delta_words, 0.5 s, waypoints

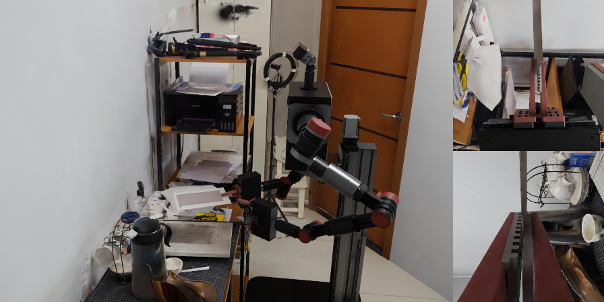R -7 788 1623, -90 2 -44, 2 100 1, 1. L 54 803 1529, -76 -1 65, 1 -100 0, 70. Camera 1005, 0 34 94, 100 0 0

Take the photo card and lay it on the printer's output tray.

R up 5 tipleft 1 close 1 L left 4 up 1 away 4 tipaway 0 open 1
